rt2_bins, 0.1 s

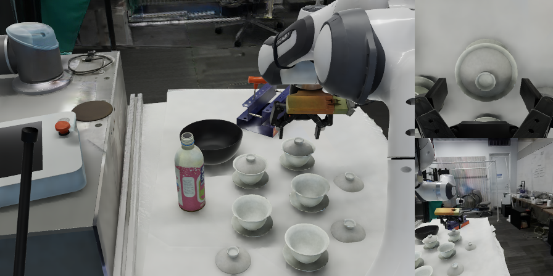R 721 45 89, 8 4 -100, 5 -100 -3, 85. Camera -253 203 732, 83 6 -55, 5 -100 -4

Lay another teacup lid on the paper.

0 128 128 128 128 128 128 1
